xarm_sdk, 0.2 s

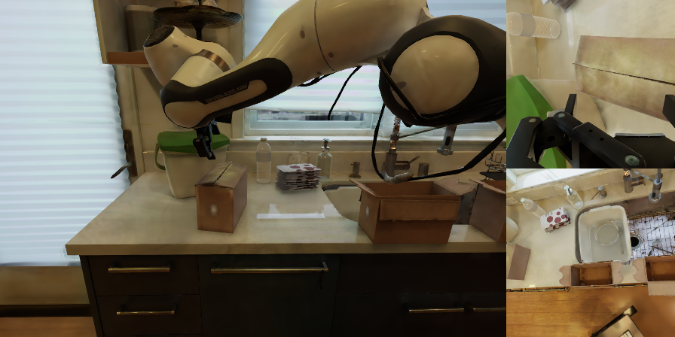R 765 122 251, 39 -51 -77, -61 48 -63, 88. Camera 53 462 434, 79 -53 -30, -55 -83 0
arm.set_servo_cartesian([765.4, 121.8, 251.5, -140.8, -7.1, -134.0])
arm.set_gripper_position(848)

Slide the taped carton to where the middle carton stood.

arm.set_servo_cartesian([807.2, 146.5, 215.9, -122.8, -6.2, -141.7])
arm.set_gripper_position(847)
